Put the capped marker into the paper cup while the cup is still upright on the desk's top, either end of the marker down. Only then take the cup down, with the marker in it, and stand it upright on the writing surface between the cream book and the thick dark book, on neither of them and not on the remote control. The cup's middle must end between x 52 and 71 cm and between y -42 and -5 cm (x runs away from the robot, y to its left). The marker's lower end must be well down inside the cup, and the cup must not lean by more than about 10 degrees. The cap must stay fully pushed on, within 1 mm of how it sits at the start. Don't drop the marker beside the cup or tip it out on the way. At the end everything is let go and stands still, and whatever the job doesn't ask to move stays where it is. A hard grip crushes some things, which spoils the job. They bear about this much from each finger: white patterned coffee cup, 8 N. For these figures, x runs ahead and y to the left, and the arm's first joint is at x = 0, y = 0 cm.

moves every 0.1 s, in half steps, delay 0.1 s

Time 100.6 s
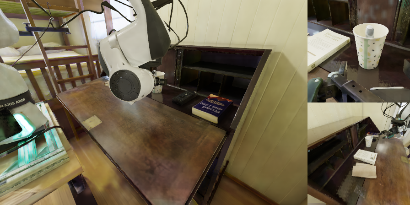C529 R498550396514529595599500485084e422432348

done
